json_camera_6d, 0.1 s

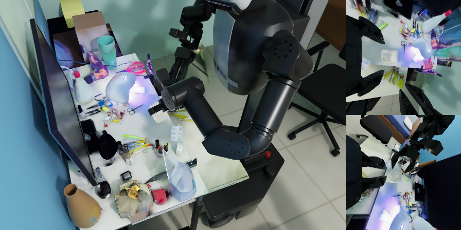R 7 -151 1269, -36 93 4, -71 -30 64, 23. L -53 -32 1252, -30 15 94, 85 -40 33, 92. Camera 1047, 0 -64 -77
{"right": {"position": [0.007, -0.151, 1.269], "rotation": [-0.604, -0.202, -0.771, -0.710, -0.301, 0.636], "gripper": 0.023}, "left": {"position": [-0.053, -0.032, 1.252], "rotation": [-0.426, -0.905, 0.008, 0.855, -0.399, 0.332], "gripper": 0.092}}

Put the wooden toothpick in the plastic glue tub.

{"right": {"position": [0.007, -0.151, 1.269], "rotation": [-0.605, -0.203, -0.770, -0.710, -0.301, 0.637], "gripper": 0.022}, "left": {"position": [-0.052, -0.031, 1.246], "rotation": [-0.431, -0.903, -0.005, 0.850, -0.407, 0.335], "gripper": 0.092}}
